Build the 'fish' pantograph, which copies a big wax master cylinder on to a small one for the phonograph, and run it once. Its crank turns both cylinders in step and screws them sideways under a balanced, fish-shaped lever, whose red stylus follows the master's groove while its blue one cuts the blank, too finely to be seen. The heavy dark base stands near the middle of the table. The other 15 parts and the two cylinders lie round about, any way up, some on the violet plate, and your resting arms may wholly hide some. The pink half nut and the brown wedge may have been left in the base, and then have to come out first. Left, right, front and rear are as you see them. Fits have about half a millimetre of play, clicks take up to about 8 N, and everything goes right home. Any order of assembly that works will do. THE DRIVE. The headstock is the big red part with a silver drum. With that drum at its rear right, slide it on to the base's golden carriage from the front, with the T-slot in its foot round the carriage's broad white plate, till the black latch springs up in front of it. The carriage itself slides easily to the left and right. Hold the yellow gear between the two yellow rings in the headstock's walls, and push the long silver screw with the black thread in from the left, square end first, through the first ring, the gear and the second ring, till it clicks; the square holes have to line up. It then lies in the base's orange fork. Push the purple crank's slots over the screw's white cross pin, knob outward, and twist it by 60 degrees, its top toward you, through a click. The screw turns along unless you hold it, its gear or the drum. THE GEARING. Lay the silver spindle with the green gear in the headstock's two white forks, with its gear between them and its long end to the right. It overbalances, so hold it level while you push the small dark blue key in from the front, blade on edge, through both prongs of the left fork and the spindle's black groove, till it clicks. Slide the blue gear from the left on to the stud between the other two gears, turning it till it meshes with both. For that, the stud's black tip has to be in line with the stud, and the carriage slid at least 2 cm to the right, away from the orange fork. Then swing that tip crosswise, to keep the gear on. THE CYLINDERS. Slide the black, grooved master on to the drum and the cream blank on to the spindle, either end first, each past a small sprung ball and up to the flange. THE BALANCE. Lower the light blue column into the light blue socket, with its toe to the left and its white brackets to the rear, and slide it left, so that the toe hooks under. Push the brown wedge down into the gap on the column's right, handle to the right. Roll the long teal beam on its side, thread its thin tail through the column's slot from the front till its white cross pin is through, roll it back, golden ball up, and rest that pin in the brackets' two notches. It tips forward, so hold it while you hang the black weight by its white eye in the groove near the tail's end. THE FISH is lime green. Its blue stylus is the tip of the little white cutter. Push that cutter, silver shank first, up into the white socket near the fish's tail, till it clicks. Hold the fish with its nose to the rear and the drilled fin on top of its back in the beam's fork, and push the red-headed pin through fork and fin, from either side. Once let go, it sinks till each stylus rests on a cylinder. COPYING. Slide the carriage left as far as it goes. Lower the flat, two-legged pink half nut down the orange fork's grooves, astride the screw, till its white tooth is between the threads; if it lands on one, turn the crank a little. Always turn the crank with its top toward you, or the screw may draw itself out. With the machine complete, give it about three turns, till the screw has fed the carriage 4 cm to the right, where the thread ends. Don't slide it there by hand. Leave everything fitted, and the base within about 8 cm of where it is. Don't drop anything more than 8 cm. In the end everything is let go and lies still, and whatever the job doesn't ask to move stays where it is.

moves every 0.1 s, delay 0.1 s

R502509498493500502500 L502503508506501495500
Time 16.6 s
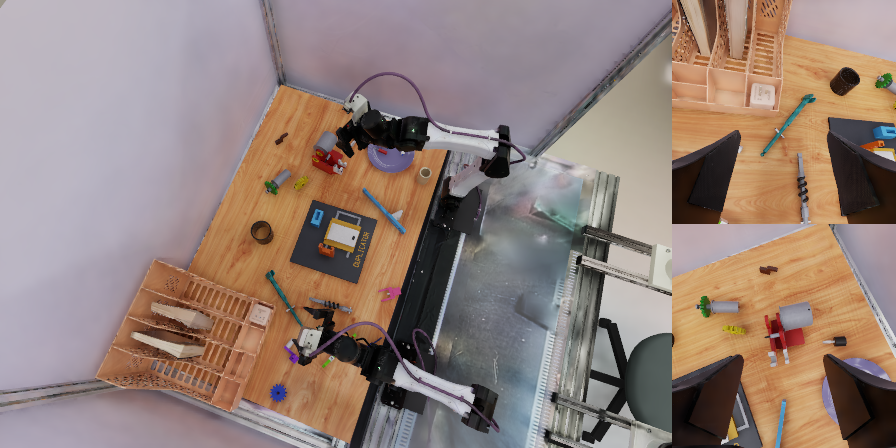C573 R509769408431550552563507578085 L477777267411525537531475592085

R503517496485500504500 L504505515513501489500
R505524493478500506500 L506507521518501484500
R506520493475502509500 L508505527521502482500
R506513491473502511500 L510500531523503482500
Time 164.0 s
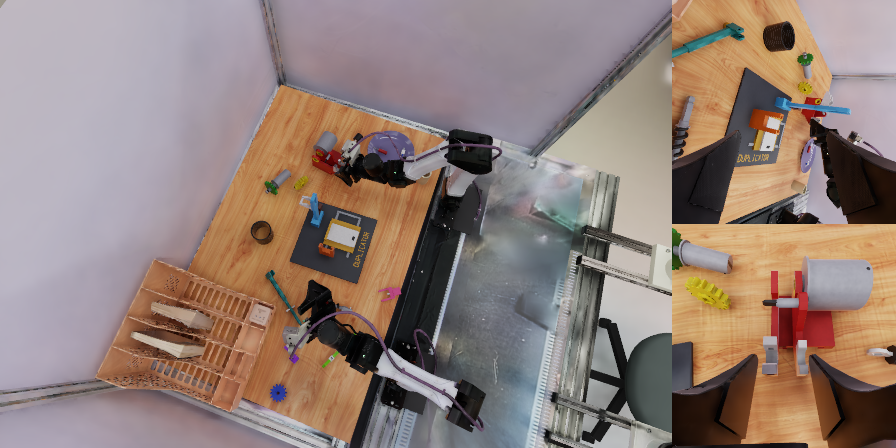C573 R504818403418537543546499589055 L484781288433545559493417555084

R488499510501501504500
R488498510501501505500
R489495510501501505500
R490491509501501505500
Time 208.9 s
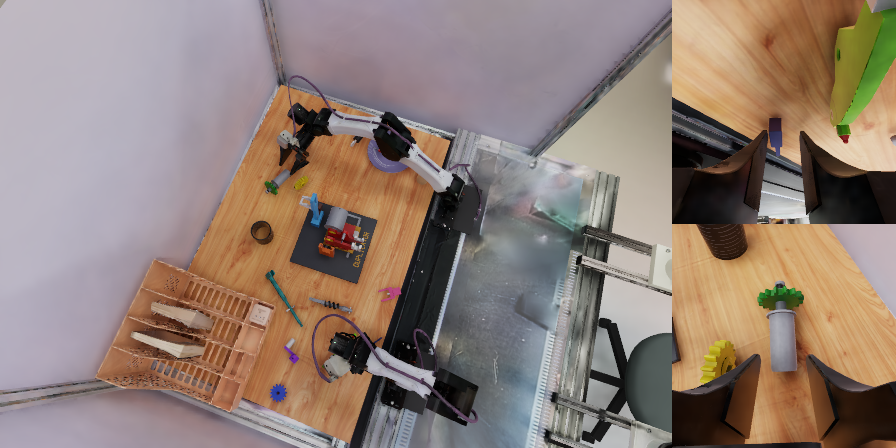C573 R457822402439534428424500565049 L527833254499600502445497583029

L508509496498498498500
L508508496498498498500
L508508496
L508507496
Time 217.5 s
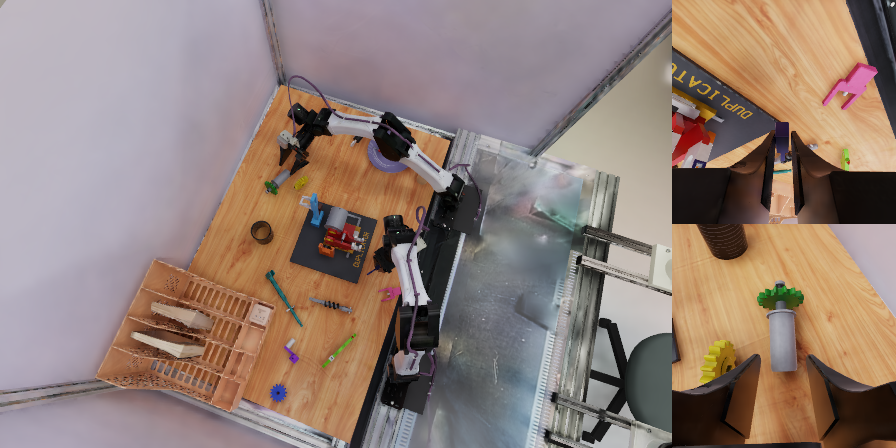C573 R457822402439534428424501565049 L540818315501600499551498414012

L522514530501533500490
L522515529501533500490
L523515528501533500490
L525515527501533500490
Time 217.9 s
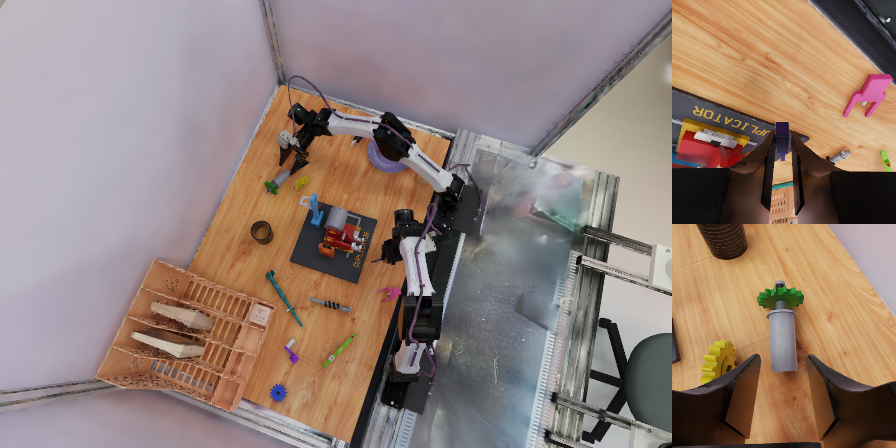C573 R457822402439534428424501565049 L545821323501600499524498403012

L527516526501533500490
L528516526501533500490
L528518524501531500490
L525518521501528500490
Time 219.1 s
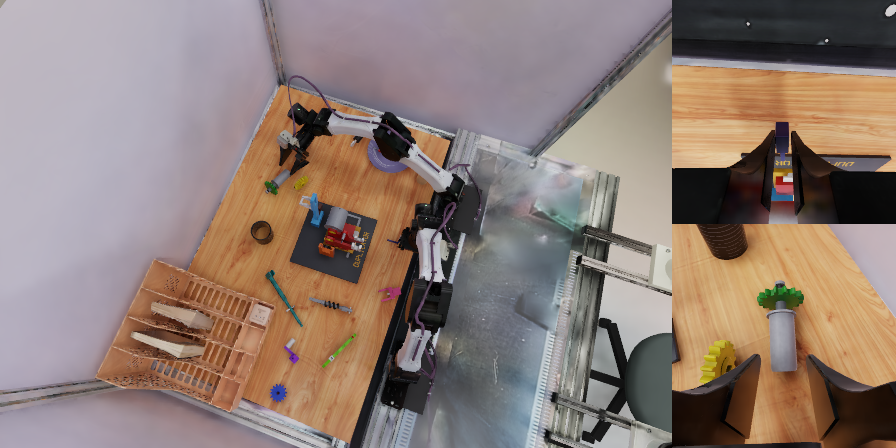C573 R457822402439534428424501565049 L559829336501600501470501405012

L505522498498504501490
L504521496498504501490
L504519494497504501490
L504517493497503501490
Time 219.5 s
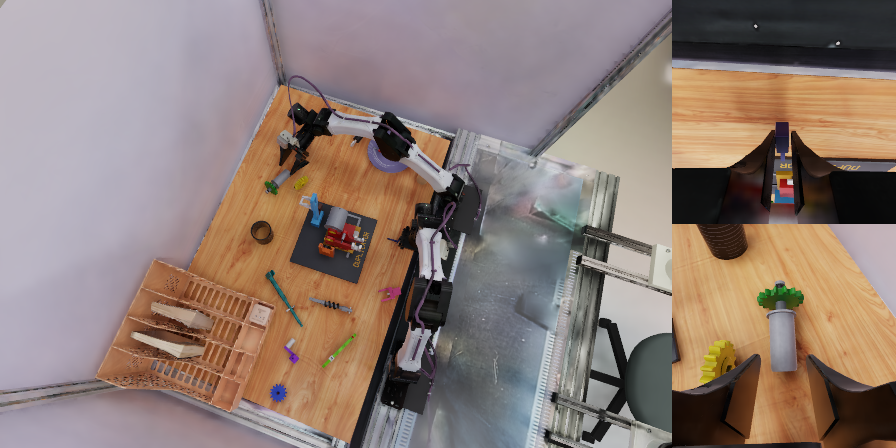C573 R457822402439534428424501565049 L559830337501600502470502405012

L504516493497503500490
L504516493497503500490
L503516493496503500490
L503514493497503500490
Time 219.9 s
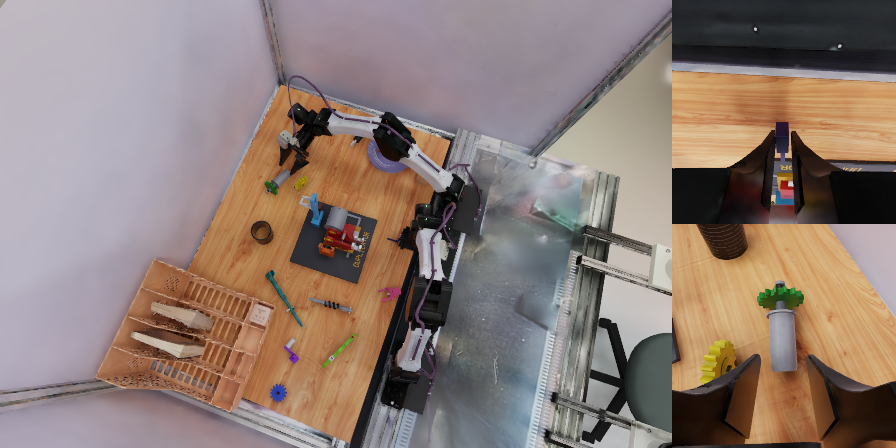C573 R457822402439534428424501565049 L559832337501600502469502405012

L503509496498502500490
L502503498
hold
L500498501
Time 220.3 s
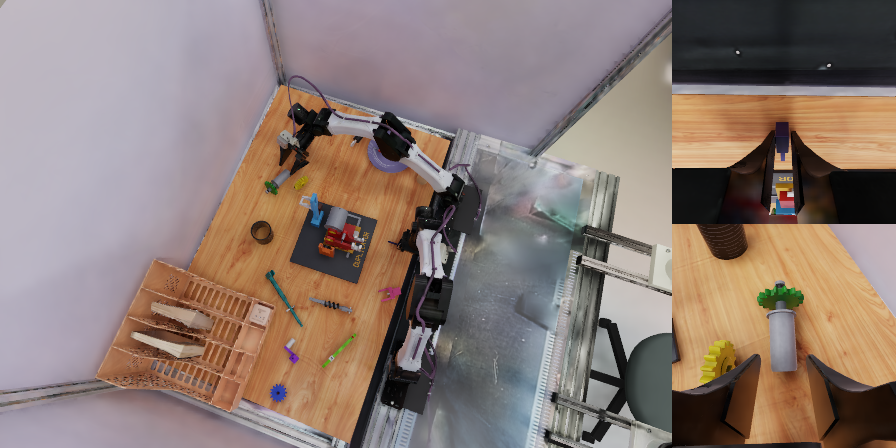C573 R457822402439534428424501565049 L560835335501600500467500406012

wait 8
L500498501500500500514
L500498501500500500514
L500498501500500500513
hold
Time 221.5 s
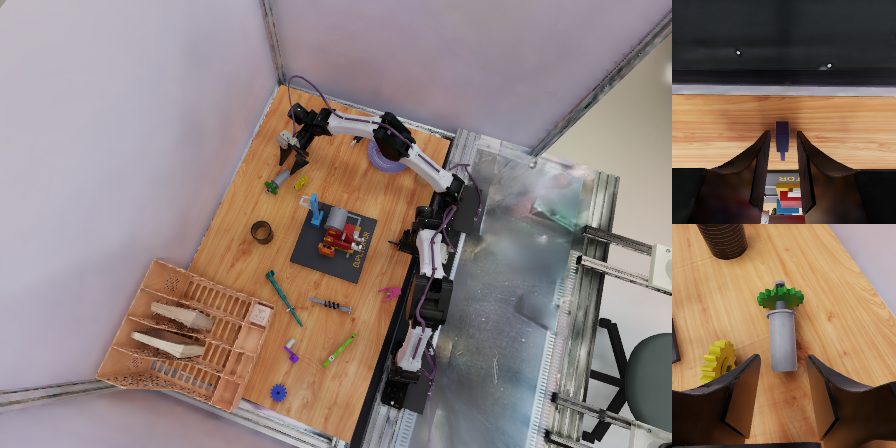C573 R457822402439534428424501565049 L560835335501600500466500406024

hold
hold
hold
L502491499
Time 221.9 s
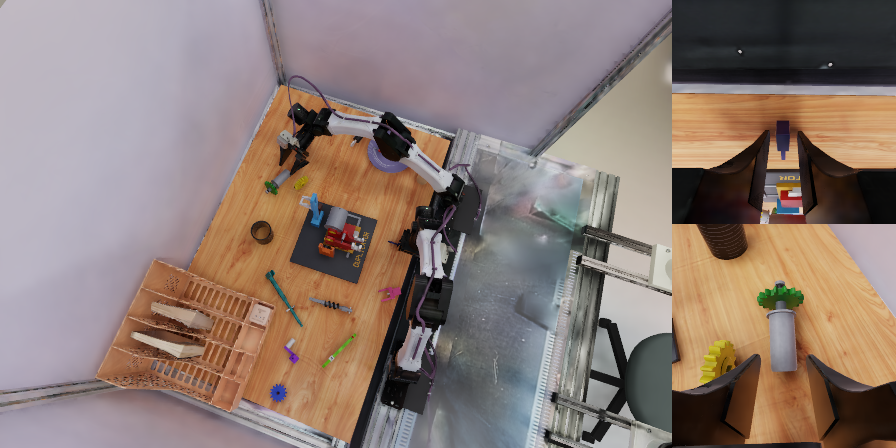C573 R457822402439534428424501565049 L560835336501600500466500406024

L504484498
L507471496
L511461495
L510466494
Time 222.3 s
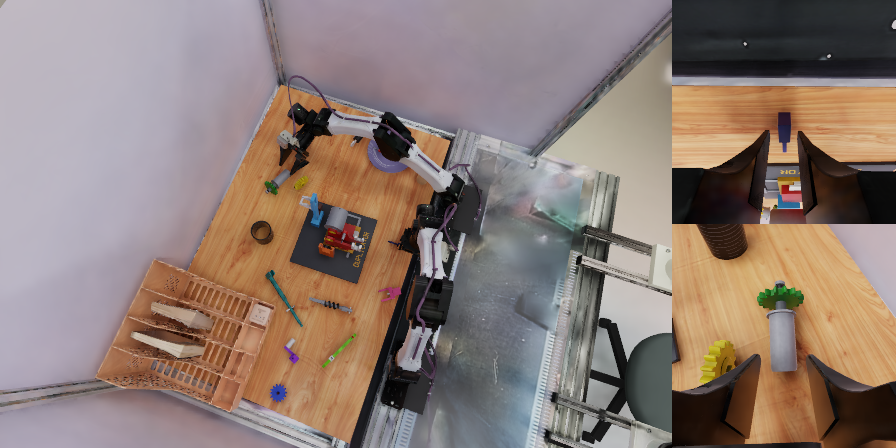C573 R457822402439534428424501565049 L561831336501600499466499406024

L507474494
L503483494
L501489496
L501490498502498500500
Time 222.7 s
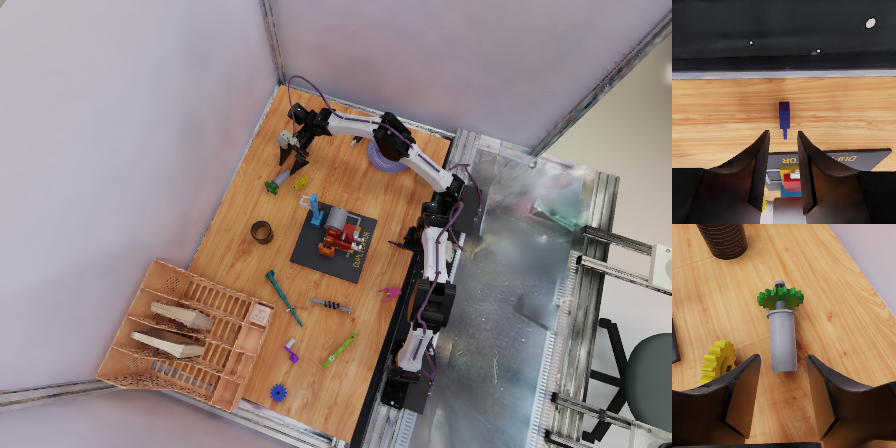C573 R457822402439534428424501565049 L563826335500600498464498407024

L501490499502498499500
L501490500503498499500
L502492500
L502496500
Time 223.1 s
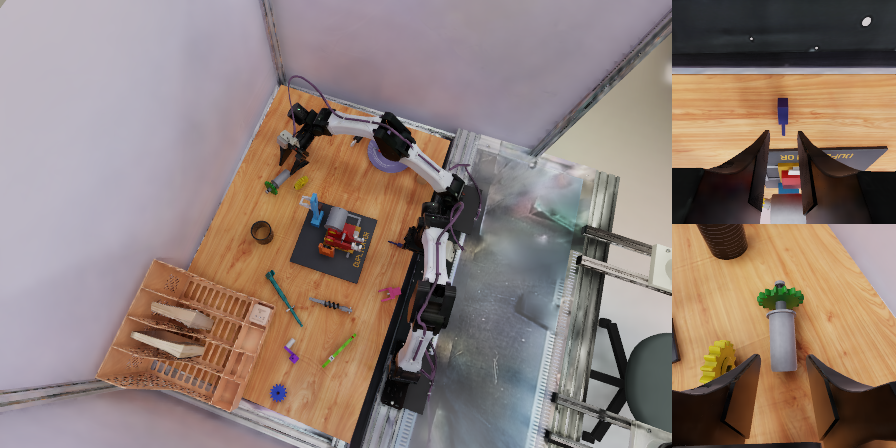C573 R457822402439534428424501565049 L563824335501600499466499406024

L502501499
L501504499
L500505499
L500504499
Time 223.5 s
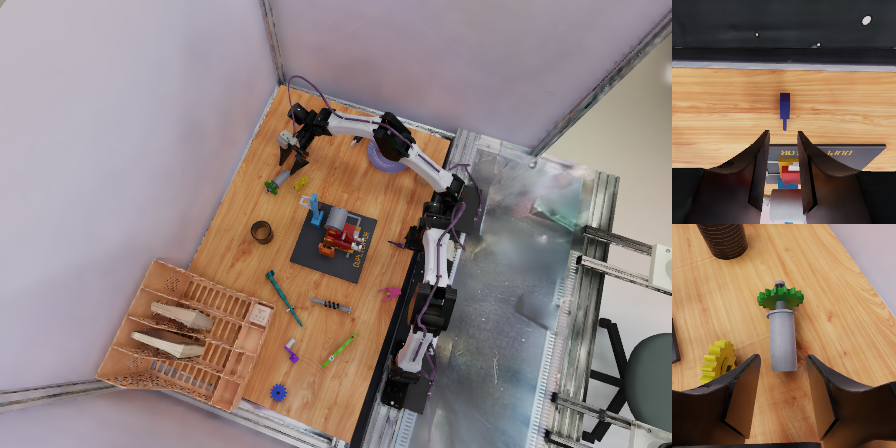C573 R457822402439534428424501565049 L563823335501600501467501406024

L500504499
L500504499
L500504499
L500504499
L500504499
L497503496499492503500
L493501493500484505500
L491499491500477508500
L488497489501473510500
L486495489502471511500
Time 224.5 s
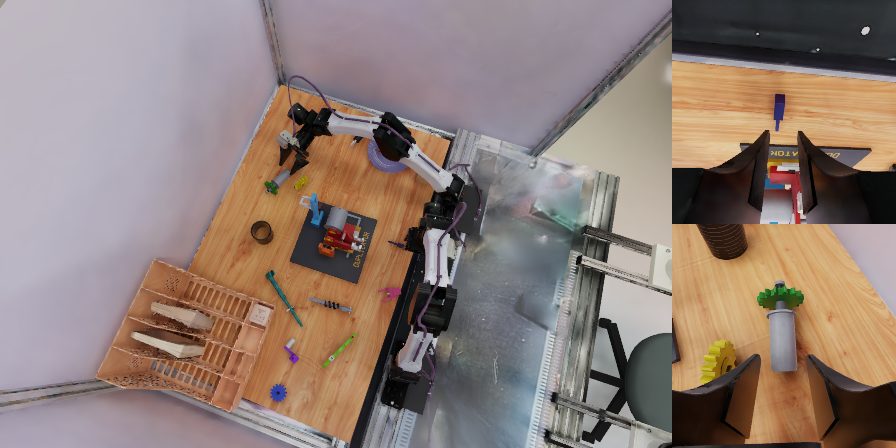C573 R457822402439534428424501565049 L563823333499600500479500402024

L485494488503470512500
L485493487503470512500
L485492486504470513500
L486490486505470513500
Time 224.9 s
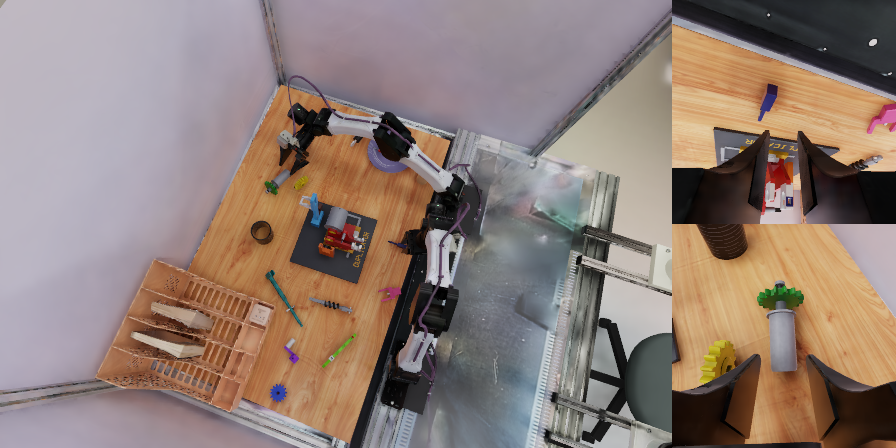C573 R457822402439534428424501565049 L561822331492600502505502400024

L486489486505470513500
L487488486507470512500
L487486487508470512500
L488486488509470512500
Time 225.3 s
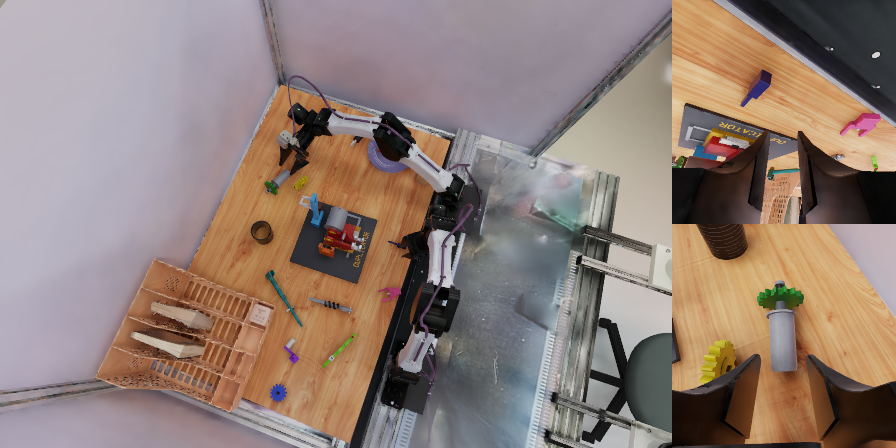C573 R457822402439534428424501565049 L559822328483599502531507405024

L489484489510470513500
L489483490511470513500
L490482490512470513500
L490482491513471512500
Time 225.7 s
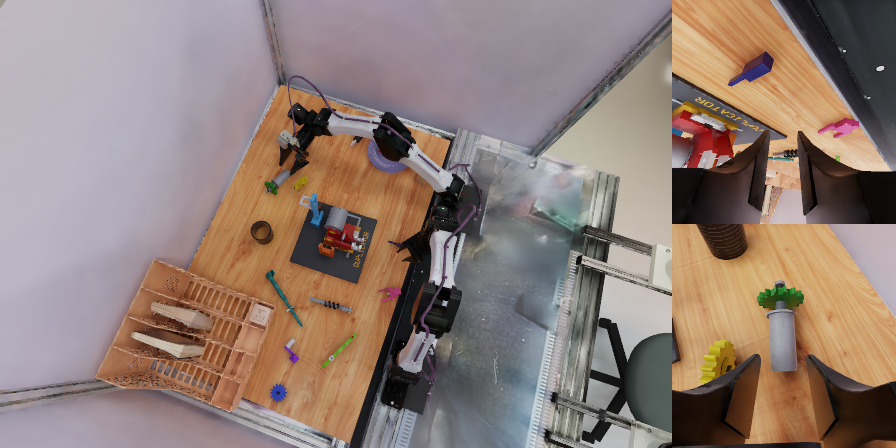C573 R457822402439534428424501565049 L558821325475597503554516417024

L490482492514471512500
L491482493515472512500
L491482493516472513500
L491483493516472513500
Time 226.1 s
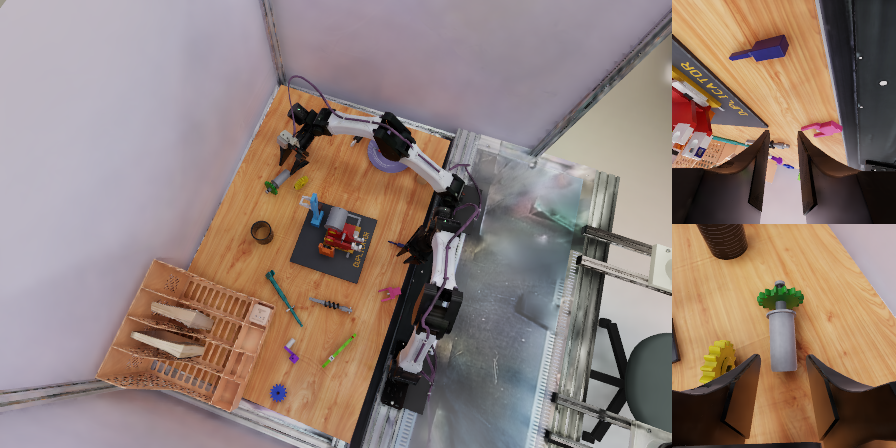C573 R457822402439534428424501565049 L558819323467594505572528436024

L491483494517472513500
L490483495518472512500
L490483496518473512500
L491483496519473512500
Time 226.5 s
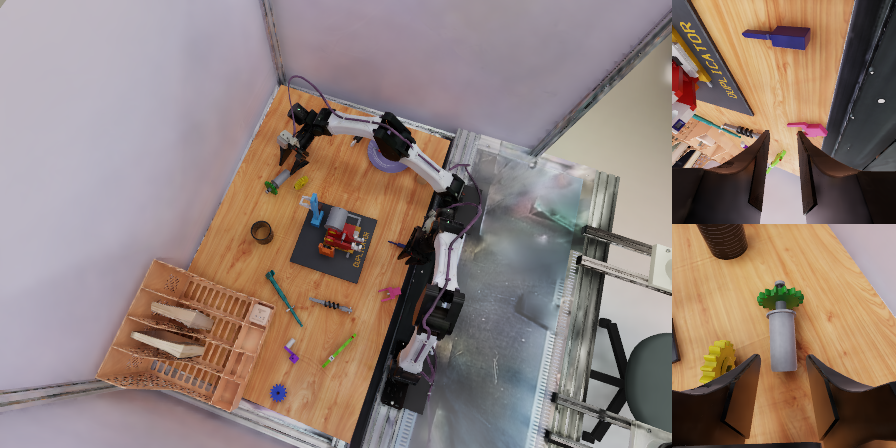C573 R457822402439534428424501565049 L558818322459591507582540460024

L491483497520474512500
L492483498521474512500
L491483499521475512500
L491482501522475512500
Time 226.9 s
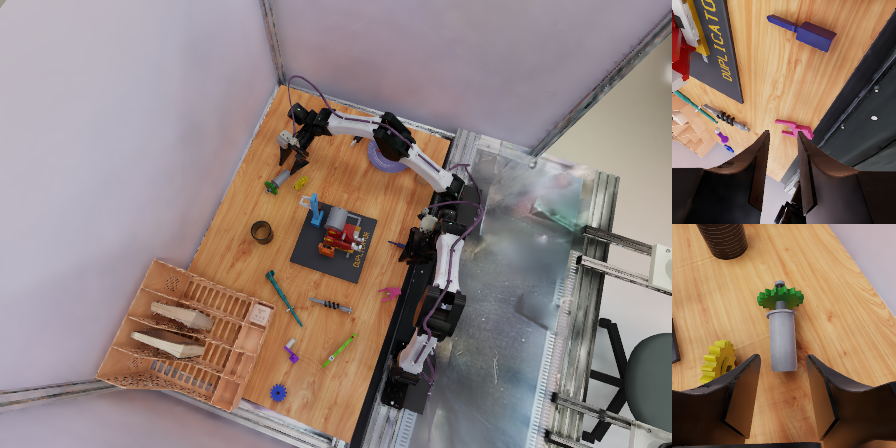C573 R457822402439534428424501565049 L558817321452587509586549487024

L490483502523476512500
L491483503524476512500
L491484504525477512500
L492485507526477511500
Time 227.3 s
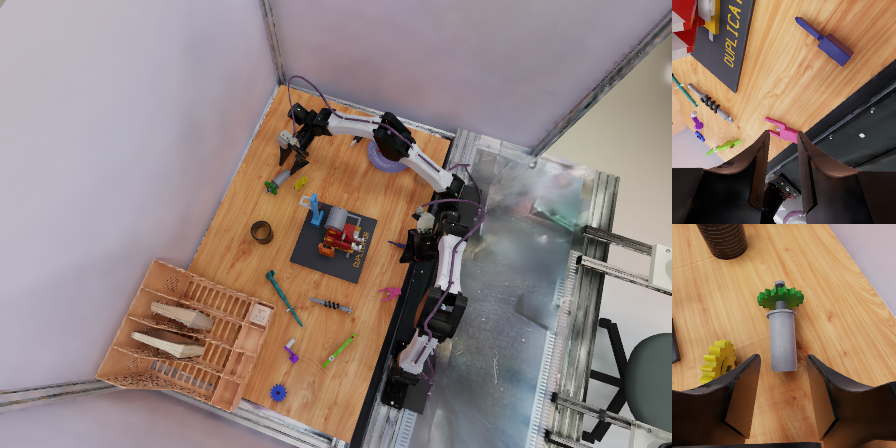C573 R457822402439534428424501565049 L558816321445582512583554515024

L493488507526478511500
L494490510527478511500
L495492511527478511500
L497494514528479511500
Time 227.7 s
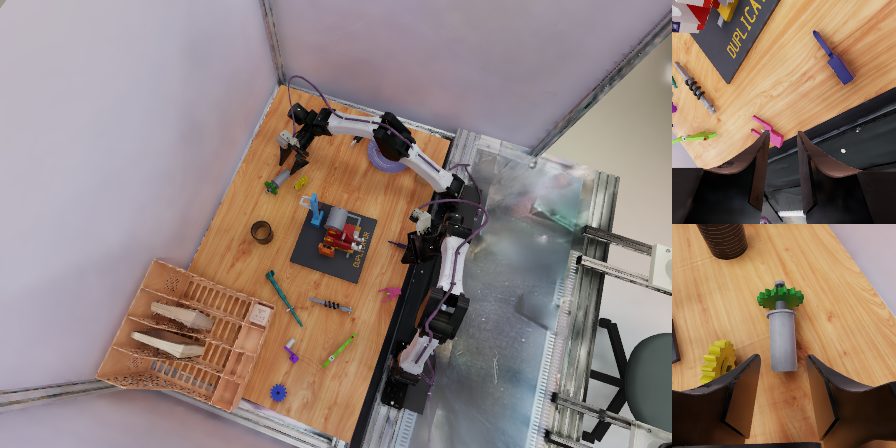C573 R457822402439534428424501565049 L559816322438577515575552542024

L497498515528479511500
L498503517528480511500
L499508518527480511500
L500511519528481510500
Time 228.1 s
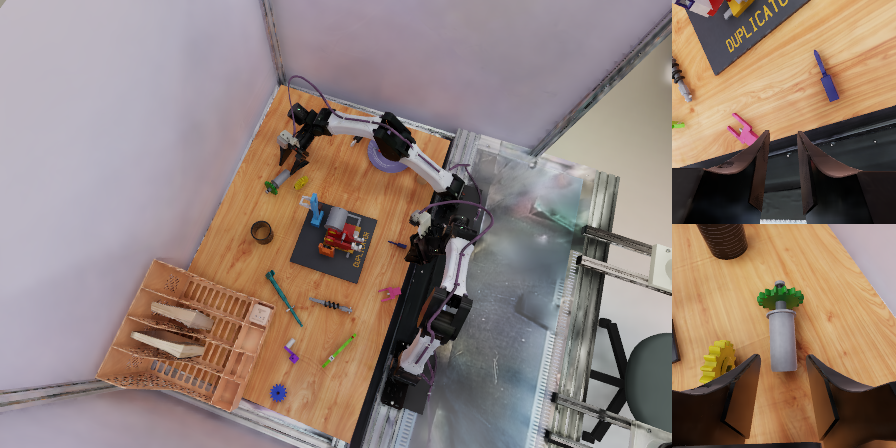C573 R457822402439534428424501565049 L561816325432571519562542566024

L501511520529482510500
L501508522530484509500
L499506521528485509500
L497505518524488509500
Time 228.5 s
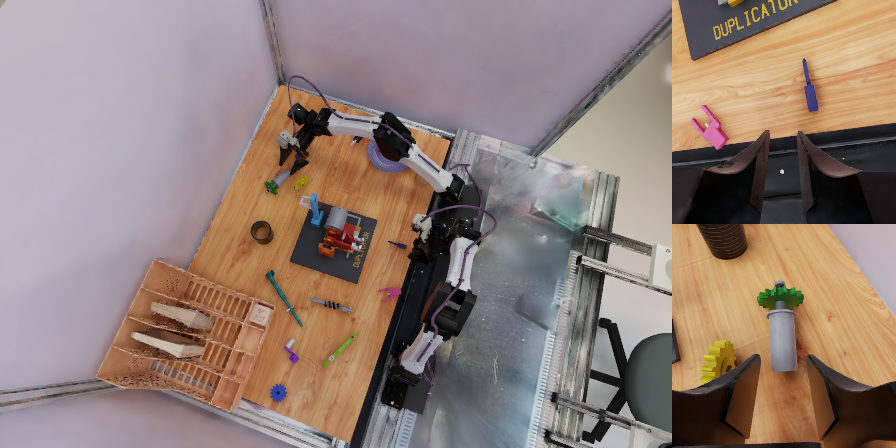C573 R457822402439534428424501565049 L564820328427565522549526583024

L496504516521490509500
L496502515519492509500
L496501514518493509500
L495500512514496509500
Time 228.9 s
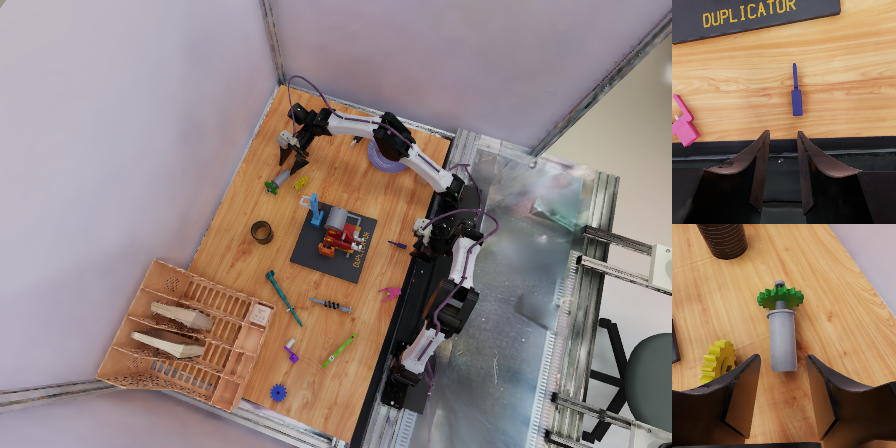C573 R457822402439534428424501565049 L566822331424560524539512591024

L495500512514496508500
L495500512514496508500
L495500511512497508500
L494500509509498509500
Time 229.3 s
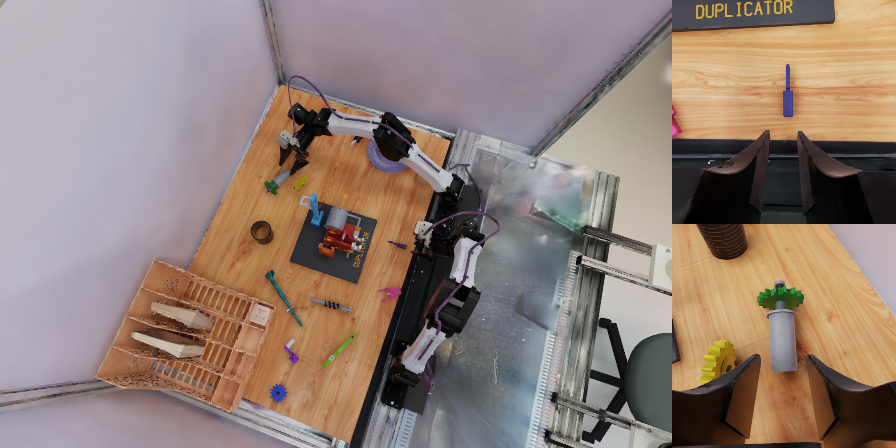C573 R457822402439534428424501565049 L567823333423558527534502594024

L493499507506500509500
L492498506504500509500
L492497505503501509500
L492497505503501509500
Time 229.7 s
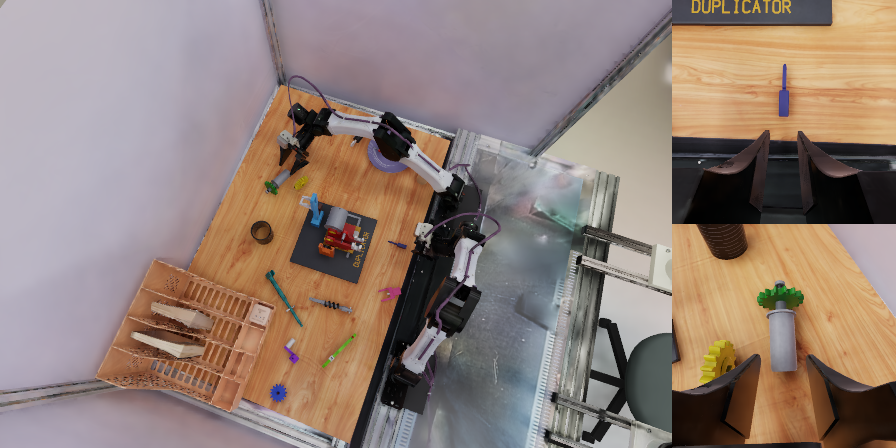C573 R457822402439534428424501565049 L567824334422556527532498595025

L493497504502501508500
L494496504502501507500
L496496503501501505500
L497496502501501503500
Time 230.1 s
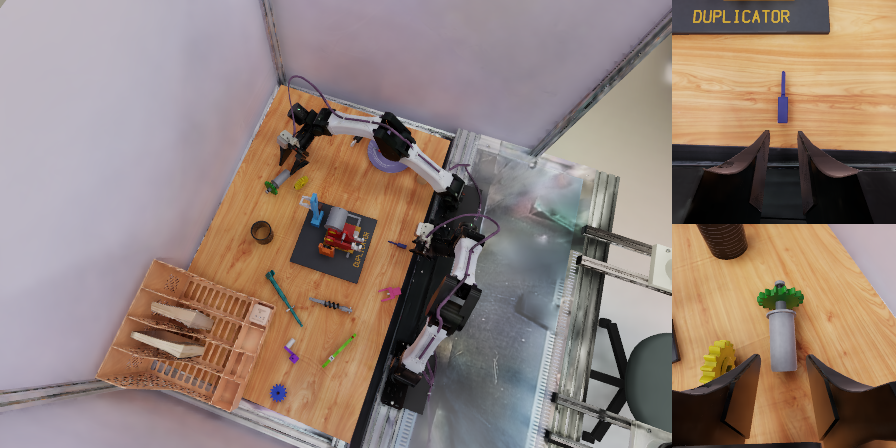C573 R457822402439534428424501565049 L566824335419551529532498595025

L499497501
L500498500
hold
hold
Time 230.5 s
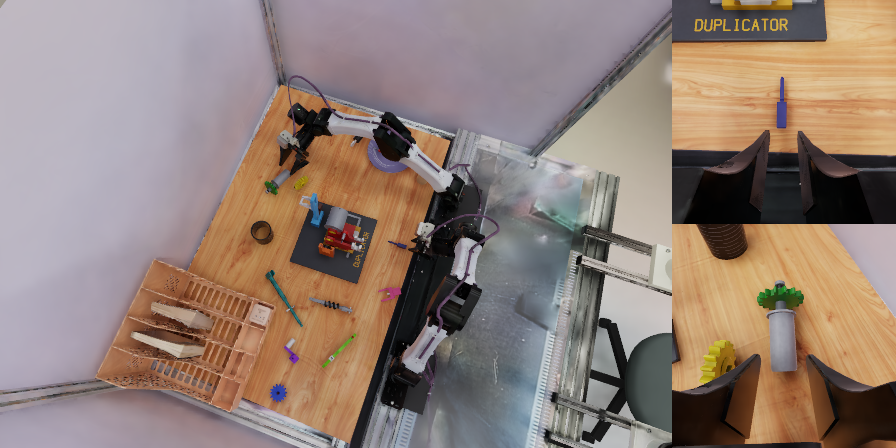C573 R457822402439534428424501565049 L565823335418549529533498594025

hold
L497508500
L494515501
L492519502499501500500
L491519504
L491517506
L490515506
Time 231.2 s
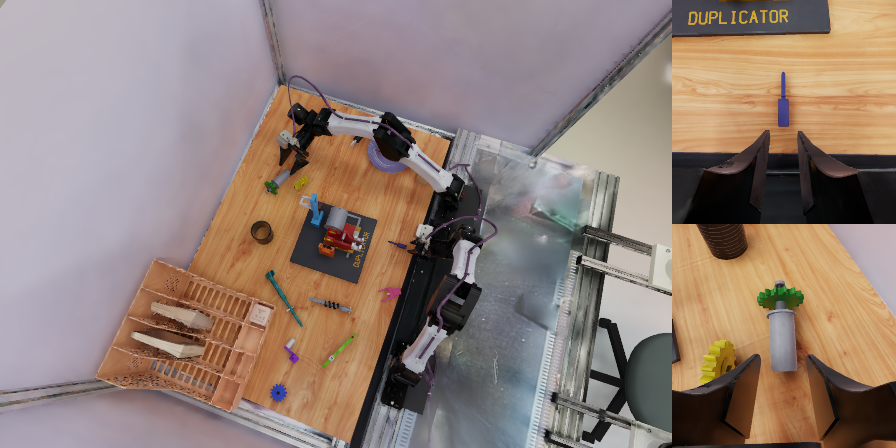C573 R457822402439534428424501565049 L565827335418549531534499594025

L490513505
L490513504
L490513503
L489514502
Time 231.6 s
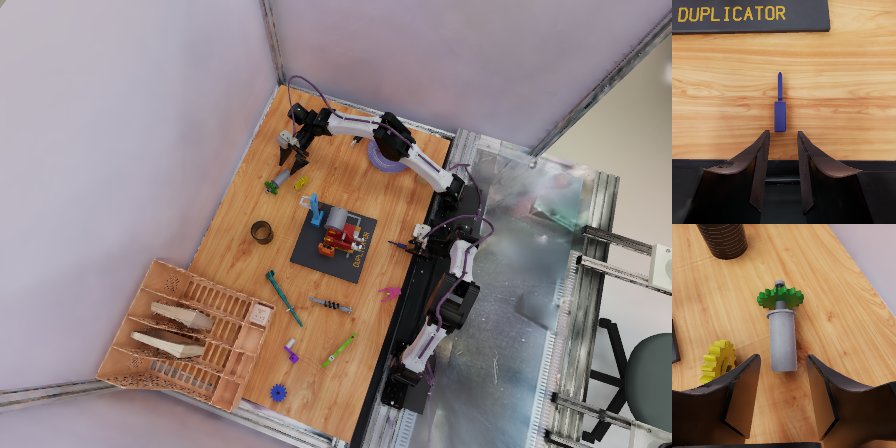C573 R457822402439534428424501565049 L564830336419549531535498594025

L489513503
L491511503
L493508502
L493506501
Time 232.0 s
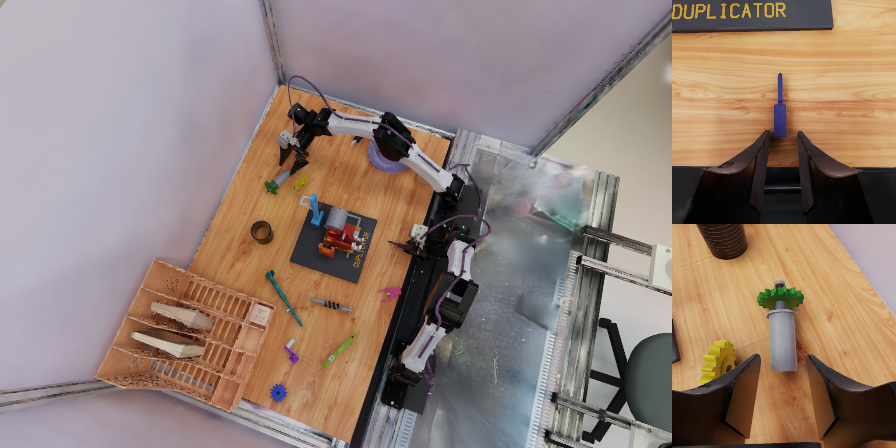C573 R457822402439534428424501565049 L562832336419549531535498594025

L493505500
L493505500
L493505500
L494505500
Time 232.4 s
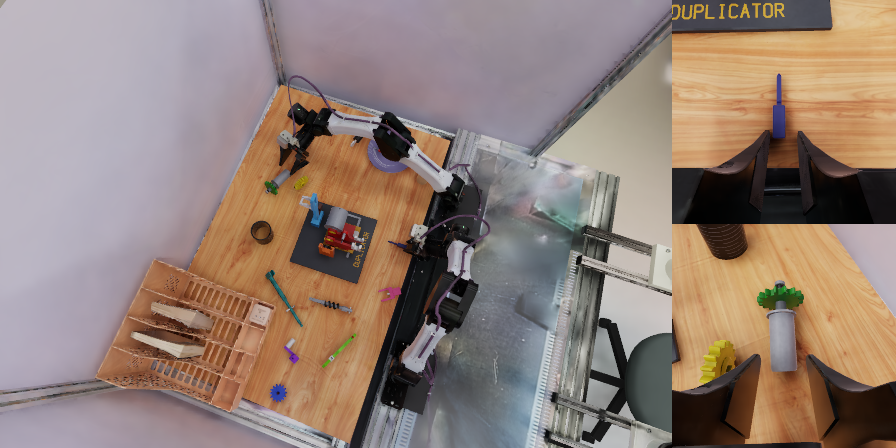C573 R457822402439534428424501565049 L562832337419549531535498594025

L496505499
L499505499
L501505498
L501505498
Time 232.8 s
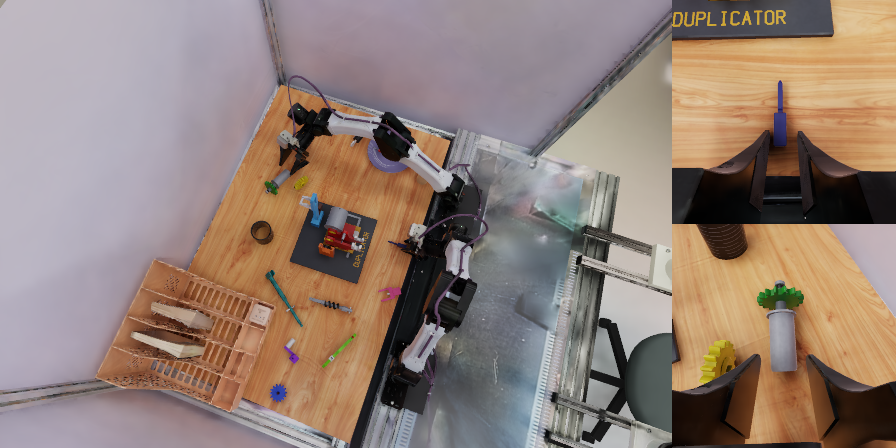C573 R457822402439534428424501565049 L560832337418548531535498594025

L502505498
L502505498
L502504498
L502504498
L502504498
L501504498
L501504498
L501504498499500499476
L501504499499500499476
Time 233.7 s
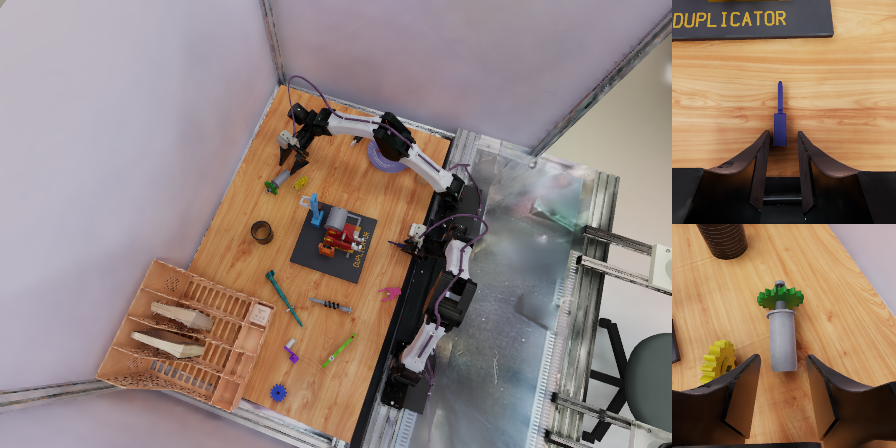C573 R457822402439534428424501565049 L560832337418547531535499594021

L502503499500500499485
L502503500500500498490
L502503499500500498490
L502503499500500499490
L502496499
L502490499
L502476499
L502463499
L502464499
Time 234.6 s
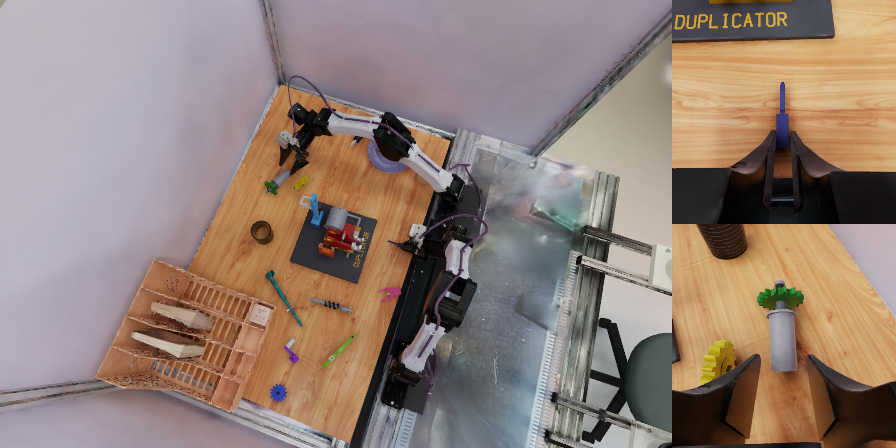C573 R457822402439534428424501565049 L560832336417547531535500594012

L502465501
L501466504504500499490
L502466507505500499490
L502466508506500499490
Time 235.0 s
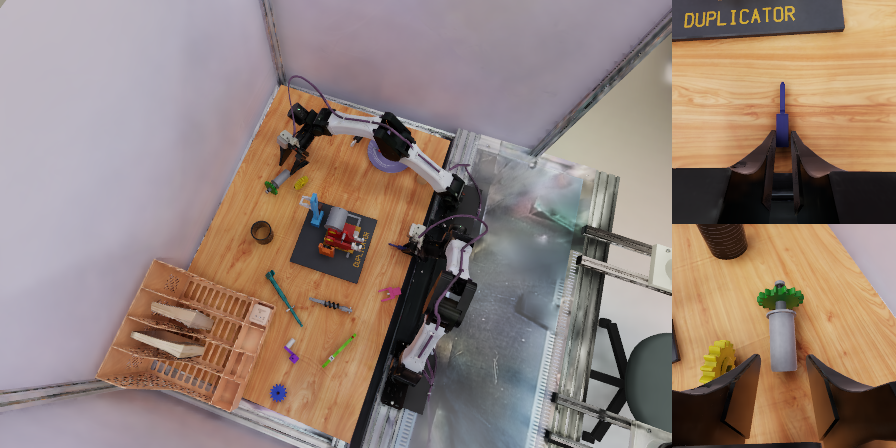C573 R457822402439534428424501565049 L560832334418550528534504594012

L502466509506500500490
L501467509507500500490
L500472509507500501490
L498482505505500502490
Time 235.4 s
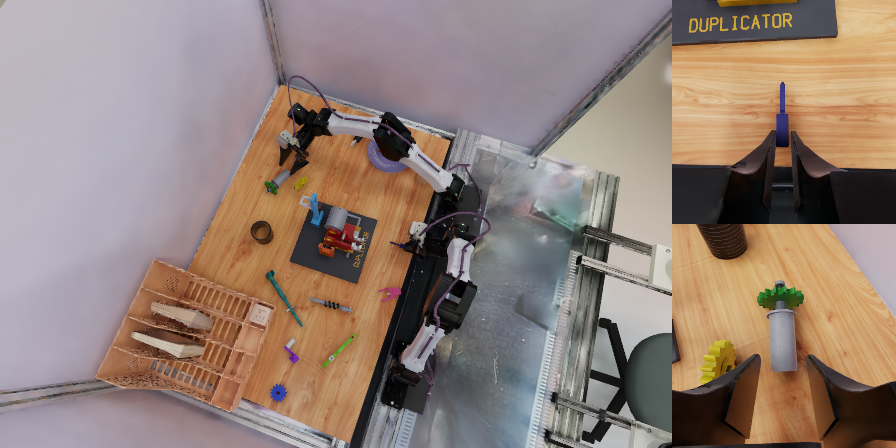C573 R457822402439534428424501565049 L561827335419551528534502594012

L498493503503500503490
L497500502501500503490
L497501502501500503490
L497502502
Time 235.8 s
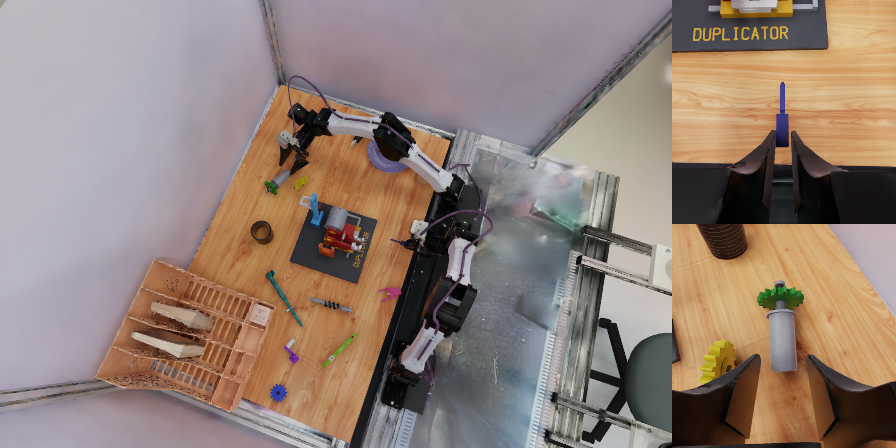C573 R457822402439534428424501565049 L561823336419551530534499594012

L499502501
L500503501
L500504500
L500505500
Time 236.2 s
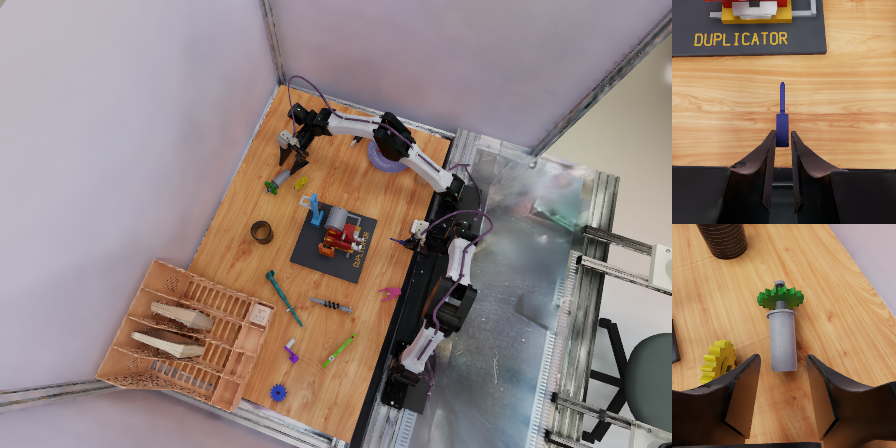C573 R457822402439534428424501565049 L561822336418549530534499594012

L500505500
L500505500
L500505500
L501504500
L501503500
L500502500
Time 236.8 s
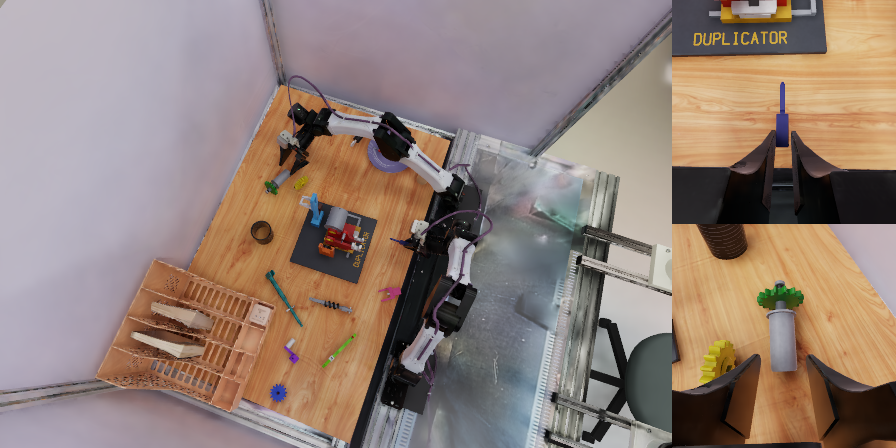C573 R457822402439534428424501565049 L561823336418549530534499594012

hold
hold
hold
hold
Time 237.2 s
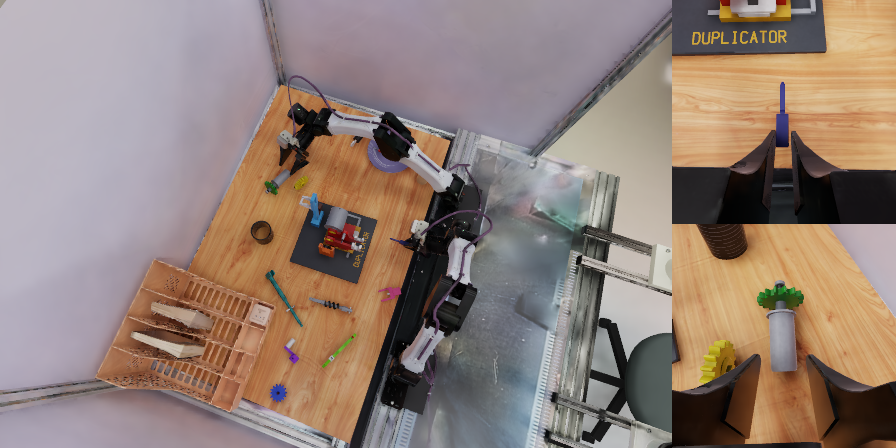C573 R457822402439534428424501565049 L561823337418549530534499594012

hold
R494506496
R489512493
R486515492500500501500
R486517492
R488515491
R489510492
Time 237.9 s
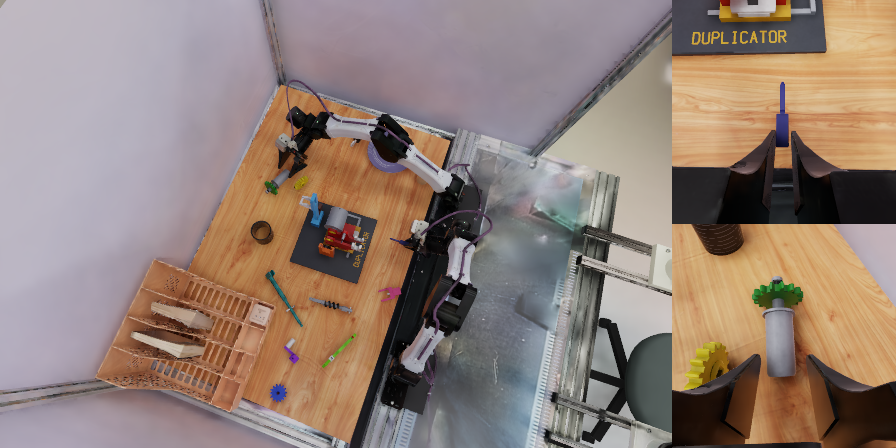C573 R455826401440534428424501565049 L561823337418549530534499594012

R491507495
R492508496
R493511496
R493513495
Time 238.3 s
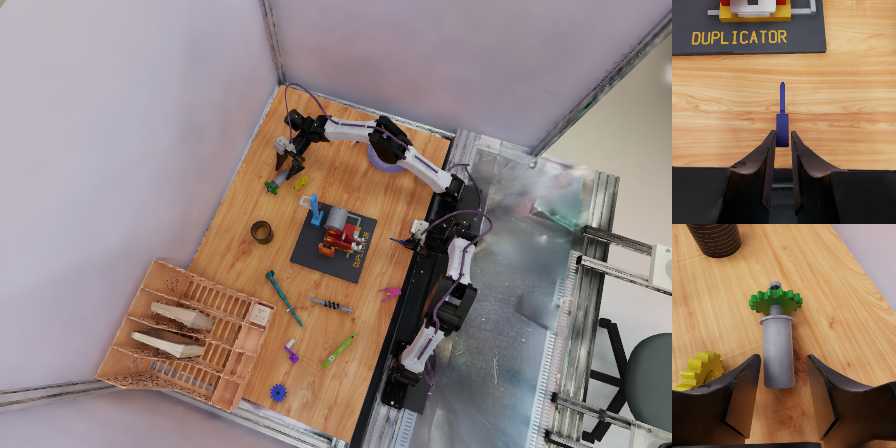C573 R453827399439533428424499564049 L561823337418549530534499594012

R493513494
R494509495
R495506497
R496503498
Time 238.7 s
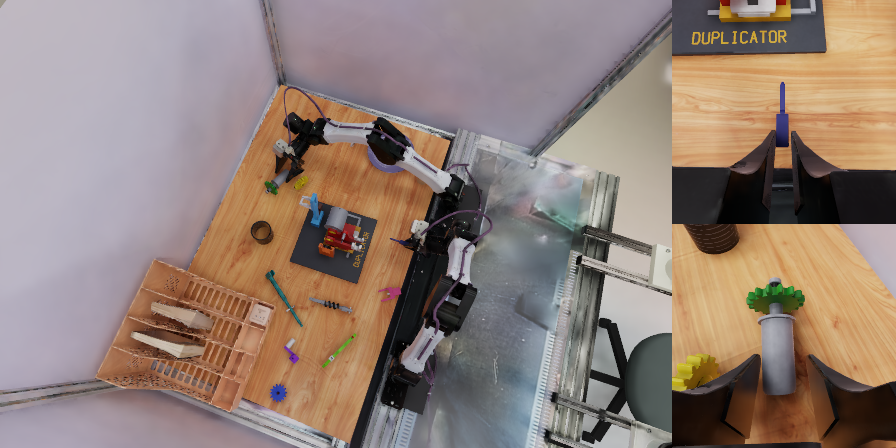C573 R452830398439534428424500564049 L561823337418549530534499594012

R496503499
R497503499
R497503498
R498502498
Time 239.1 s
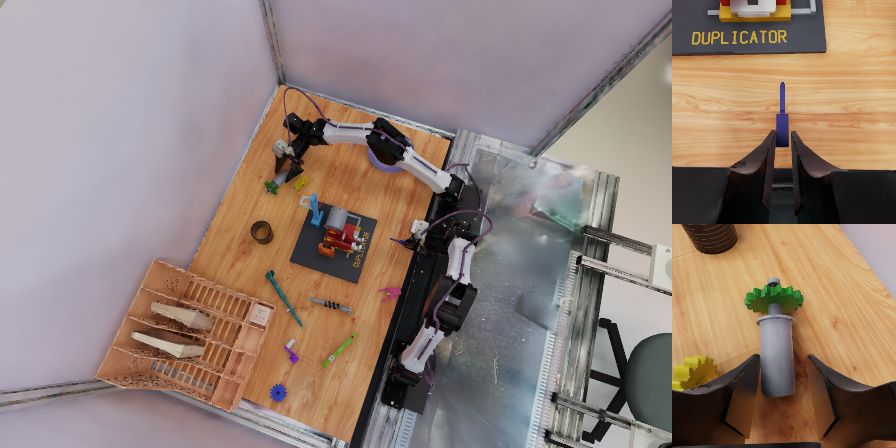C573 R452830398439534428424500565049 L561823337418549530534499594012

R498500499
hold
hold
hold
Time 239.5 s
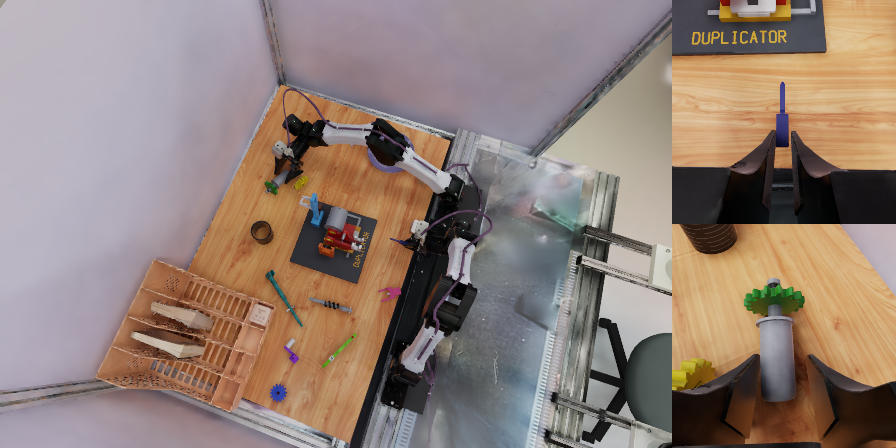C573 R451831398439534428424500565049 L561823337418549530534499594012

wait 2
R500500501500500500460
R500500501500500500460
R501500501500500500463
R502501500499500500469
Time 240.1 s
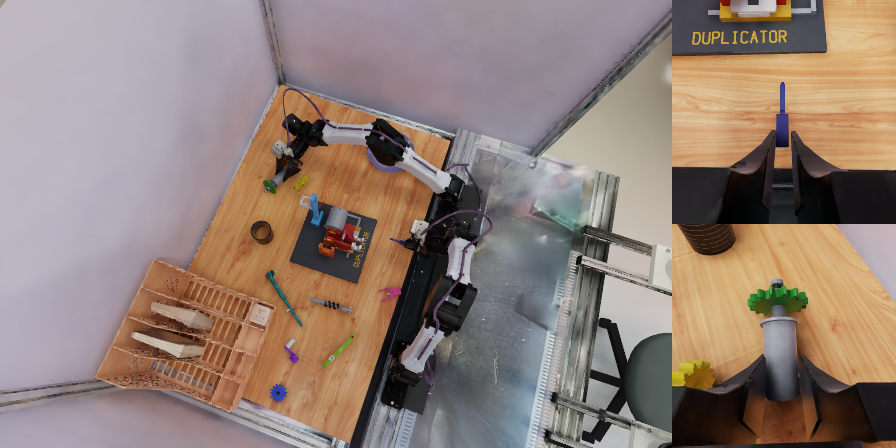C573 R451830398439534429424499565032 L561823337418549530534499594012

R502500500499500500469
R501500500499500500469
R502494499
R502487499
R502474499
R502461498
R502461498
